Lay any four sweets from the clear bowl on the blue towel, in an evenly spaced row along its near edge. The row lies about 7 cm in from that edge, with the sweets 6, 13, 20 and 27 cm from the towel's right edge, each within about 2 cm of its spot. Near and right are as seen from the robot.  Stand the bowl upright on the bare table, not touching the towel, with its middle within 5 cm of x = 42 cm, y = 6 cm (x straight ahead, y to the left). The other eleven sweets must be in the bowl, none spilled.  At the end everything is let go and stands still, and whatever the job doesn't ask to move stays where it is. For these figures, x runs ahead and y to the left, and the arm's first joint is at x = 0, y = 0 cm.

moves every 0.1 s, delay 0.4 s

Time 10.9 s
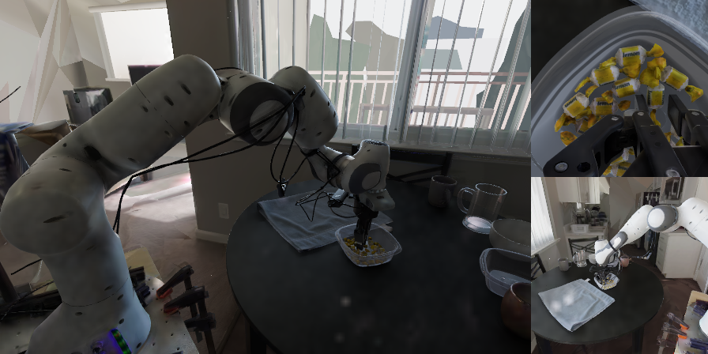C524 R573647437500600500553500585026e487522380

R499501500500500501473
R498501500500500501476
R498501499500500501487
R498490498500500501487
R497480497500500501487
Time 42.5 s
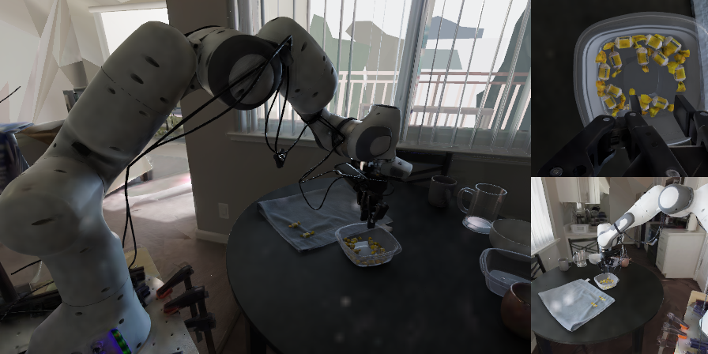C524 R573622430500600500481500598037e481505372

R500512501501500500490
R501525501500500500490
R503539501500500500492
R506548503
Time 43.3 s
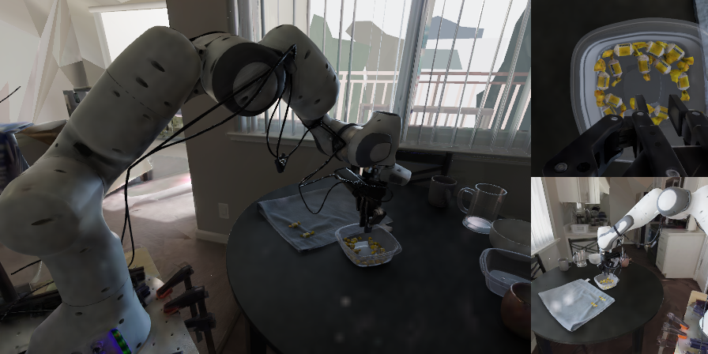C524 R571629430496600500482500598027e484509372

R509522500499499496500
R509519499499498496500
R509517500499498496500
R508514500498498495500
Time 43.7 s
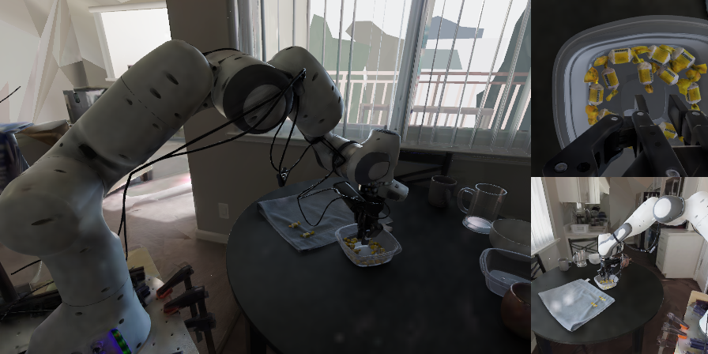C524 R571640431495600501483498598027e487515373

R508513500498498495500
R506510499498498495500
R505507498498498495500
R502503497498498495500
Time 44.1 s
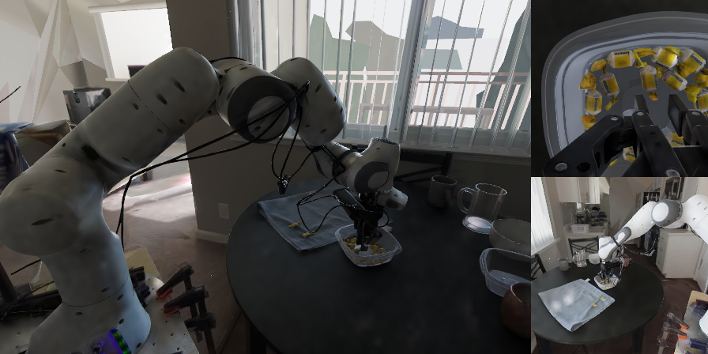C524 R572645431495600502483497599027e488518374

R500499496498498495500
R500498496498498496500
R497499495498498496500
R494498494498498496500
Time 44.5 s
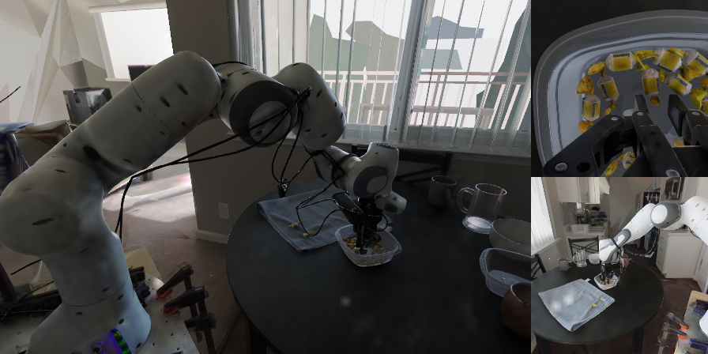C524 R571647431495600502483497599027e488520374

R492500494498498496500
R491500493498498496500
R493498493498498496500
R493498493498498496500
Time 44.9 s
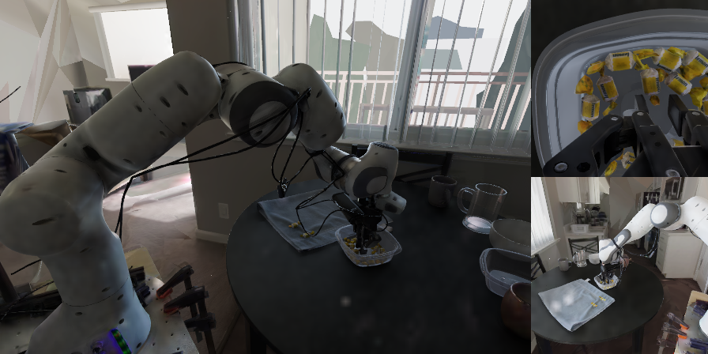C524 R571647431495600502483497598027e488520374

R494498493498498496500
R494498492497498497500
R494498492497498497500
R495498492497498497500
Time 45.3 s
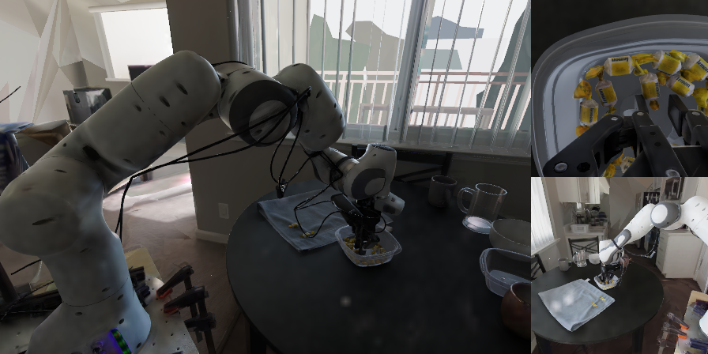C524 R571648431496600503483497598027e488519374

R495498493498499497500
R494498494
R494498496
R496499498
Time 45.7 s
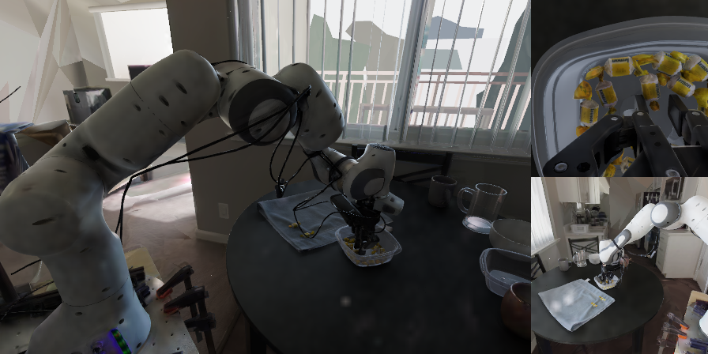C524 R571648431497600502482498598027e488518374

hold
hold
R501502501
R502502501
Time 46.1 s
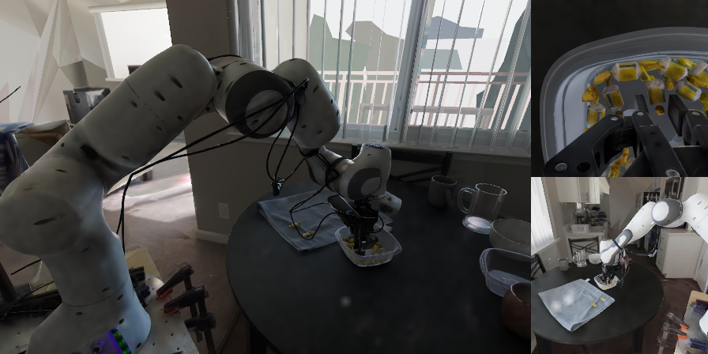C524 R569647429499600501481499598027e487516374

R502502501
R502502501
R502502501
R502502501
R502502501
R502502501
R501502501500500500473
R501502501500500500473
R500502501500500500476
R500502500500500500485
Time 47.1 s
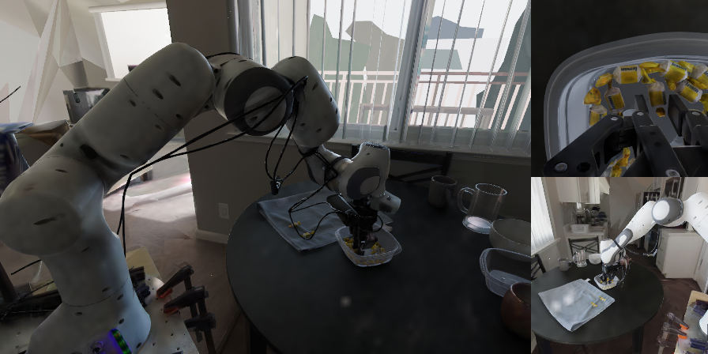C524 R569647429499600500481499598027e487515374

R500491500500500500485
R501481500500500500485
R501462500
R499444500
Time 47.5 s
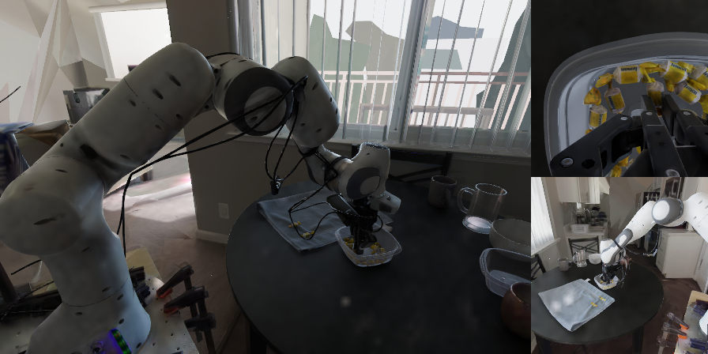C524 R569647429499600500481499598014e486515374

R488435509500499502490
R475433517499497503490
R462451526500496503490
R453470530499496503490
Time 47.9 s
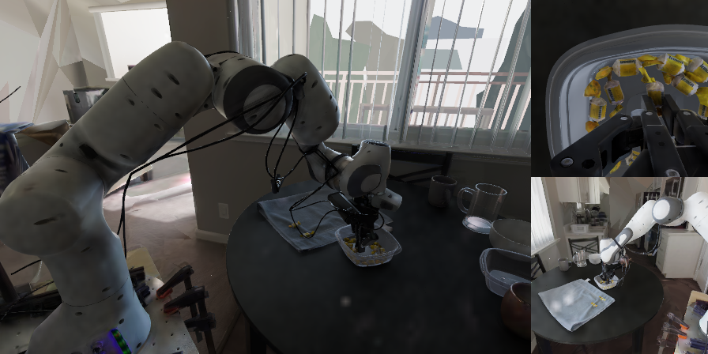C524 R571642430501600501481499598014e485513374

R453486527499496504490
R453496526499496504490
R455499526499496503490
R460499523499497502490
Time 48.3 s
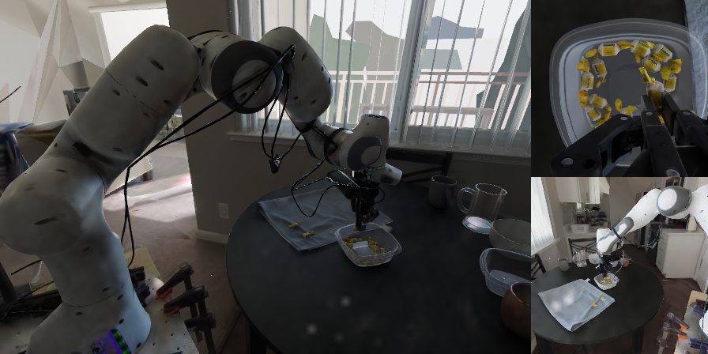C524 R567626437502600501478499597014e481506375

R461498526500497501490
R461497528500496501490
R464496526500496500490
R463497527500496500490
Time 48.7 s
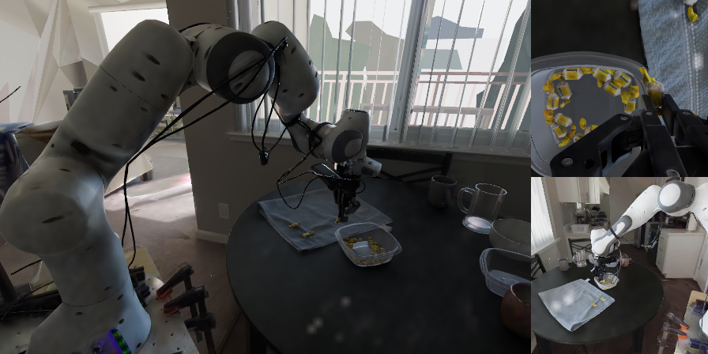C524 R557627446500600501474499597014e478503378

R463497527500496500490
R465497525499496500490
R465497526499496500490
R465498528499496499490
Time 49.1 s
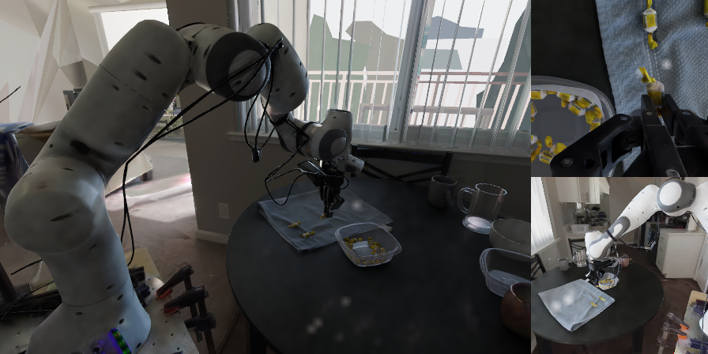C524 R546629457499600501470499595014e475503382

R467499526500496499490
R466501527500496500490
R465503528500496500490
R468505527500496500490
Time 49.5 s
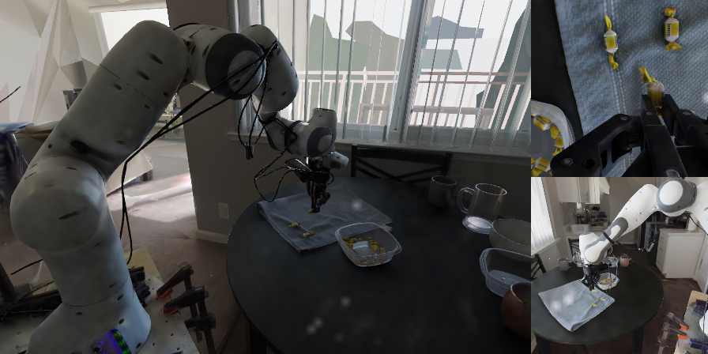C524 R537629466499600501466499594014e472503386

R470512525500496500490
R473517521500496500490
R478520518500496500490
R484517513
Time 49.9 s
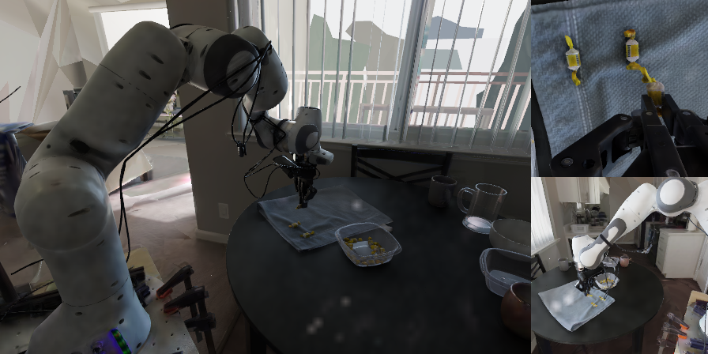C524 R527630475499600500462499593014e469504390

R489515509500496500490
R493513507500496500490
R497508505501496500490
R498508505501496500490
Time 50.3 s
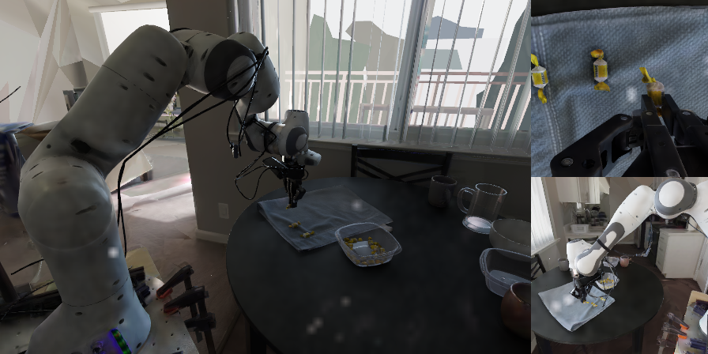C524 R519635480499600500459500591014e468505394

R498508504501495500490
R497509504500494500490
R497510503500495500490
R497510503501495500490
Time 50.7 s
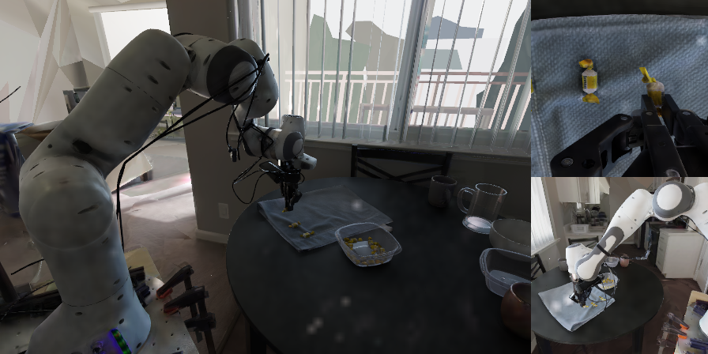C524 R517638481499600500457500590014e468507395

R498510503501496500490
R498507503501496500490
R499504502500496500490
R499502502500497500490
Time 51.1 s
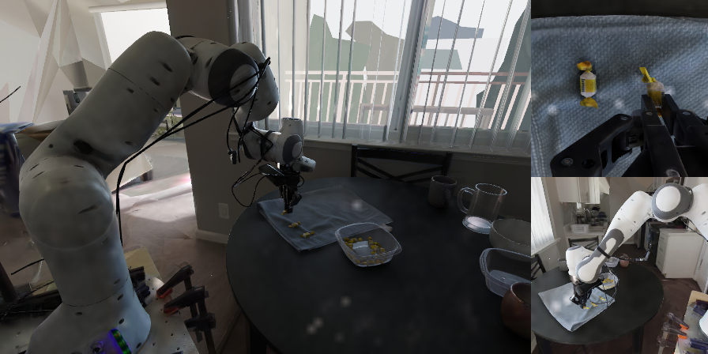C524 R517641481499600500455500589014e469509396

R500500502500497500490
R500500503500497500490
R500500502500497500490
R500500502
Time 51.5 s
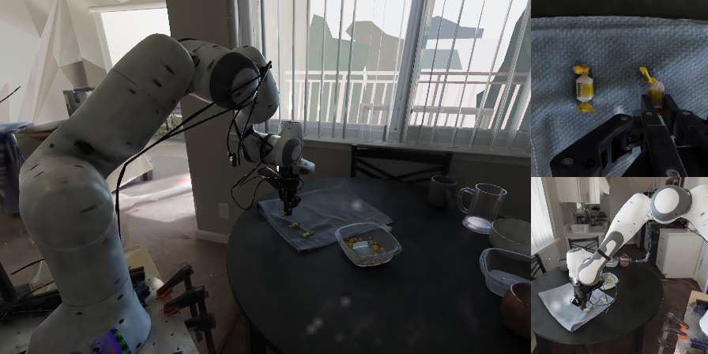C524 R516643481499600500454500589014e469510396

hold
hold
hold
hold
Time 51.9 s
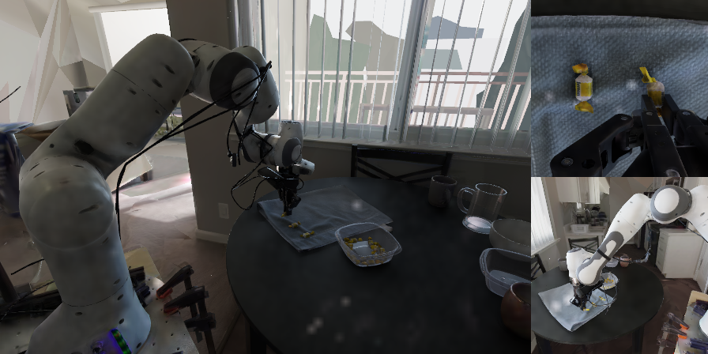C524 R516643481499600500452500588014e469510396

hold
hold
hold
R500499499500500501514
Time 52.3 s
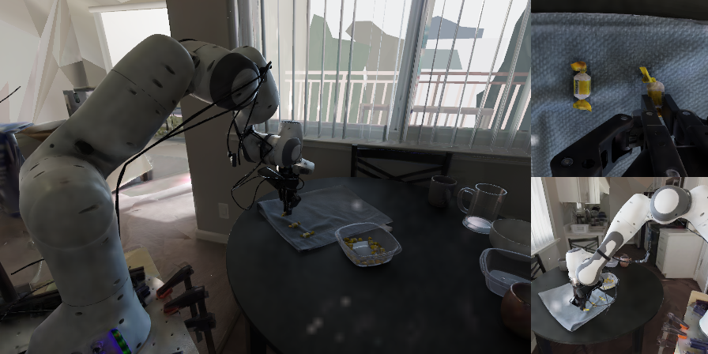C524 R516643482499600500451500587014e469510396

R499499498500500501510
R499499498500500501510
R498500497
R499486493
R501472490
R513461477500501501514
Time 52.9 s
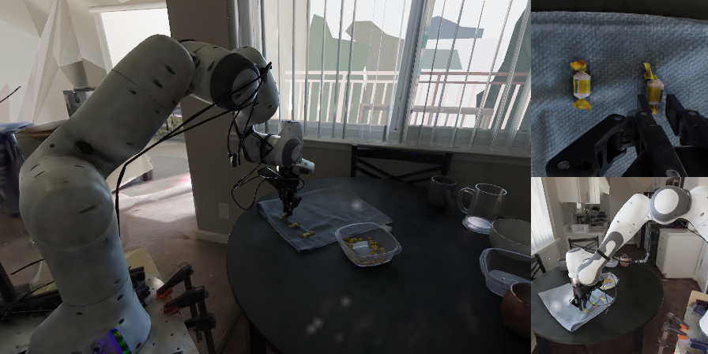C524 R516643482500600500451500587023e469510396

R523452465500501501514
R528459457500501501511
R528470454
R523481457
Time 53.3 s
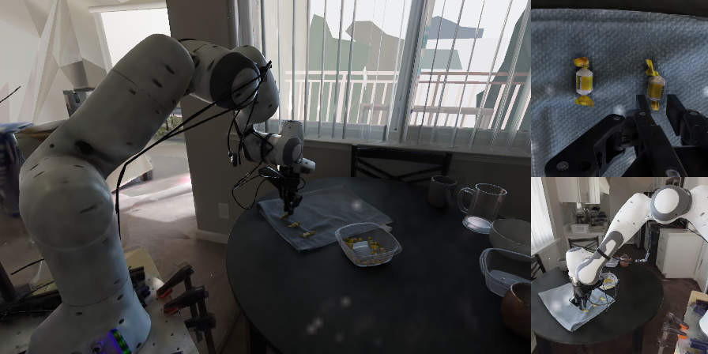C524 R519640481500600500451500587027e469508395

R520488460
R520490462
R521489464
R523487464
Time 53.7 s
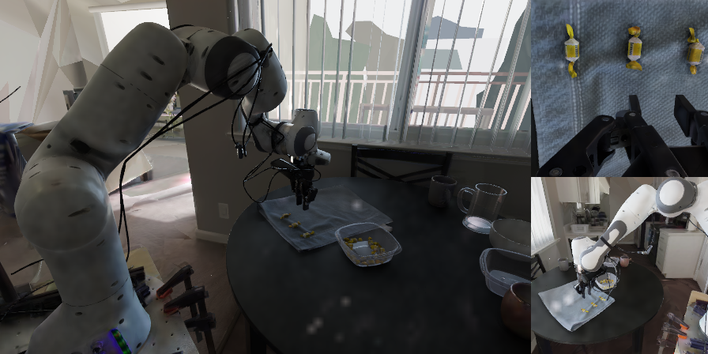C524 R532631471502600500452500588038e471503389

R525486464
R526486465
R527486466
R528487467
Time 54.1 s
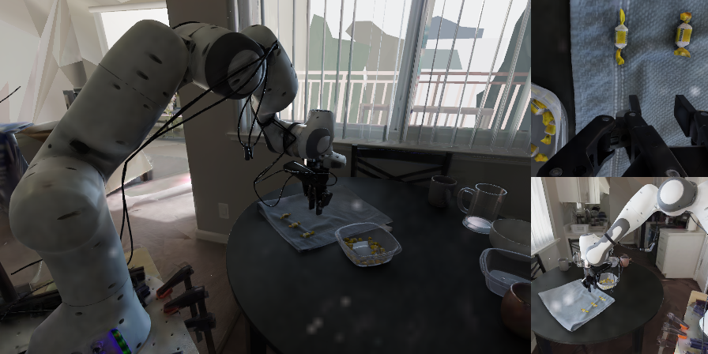C524 R541630461501600500452500588038e474503384

R528488468
R529488468
R531490469
R531491470
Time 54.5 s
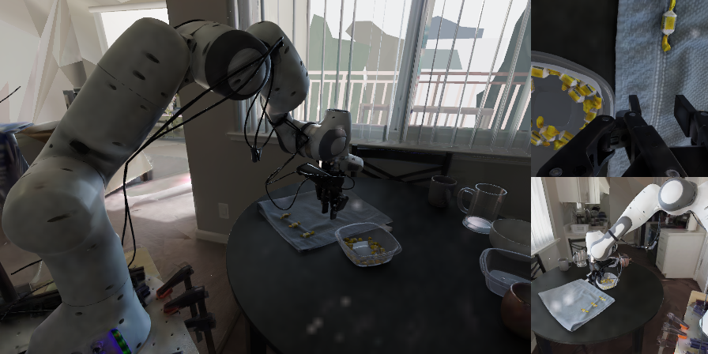C524 R551628450501600500452500588038e476502379

R531493472
R529495475
R526497479
R522498484
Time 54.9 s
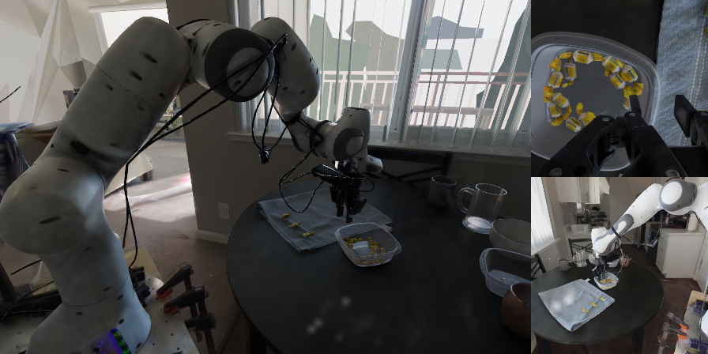C524 R562624440501600499452501587038e478503375

R517499489
R513499492
R510499494
R509499494
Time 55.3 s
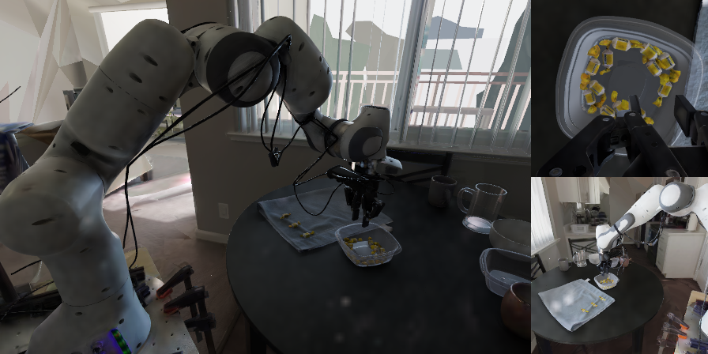C524 R570623432501600499452501587038e481504372

R508499495
R507499495
R507499495
R507499495
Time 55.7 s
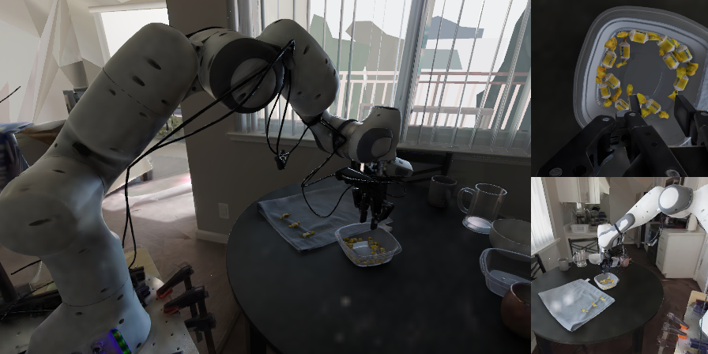C524 R574622429501600499451501587038e482506371

R505499496
R503499498
hold
hold
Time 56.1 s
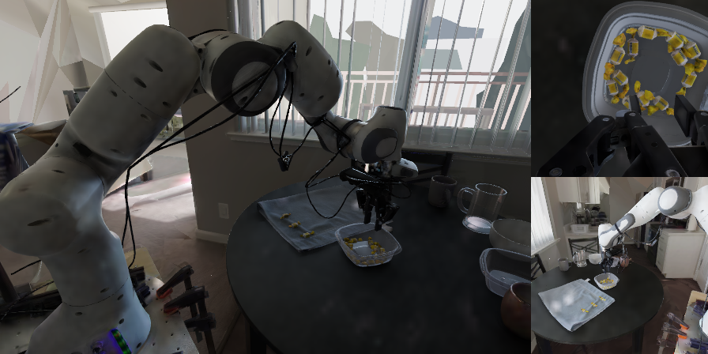C524 R577622427501600499451501587038e483507370

hold
hold
hold
hold
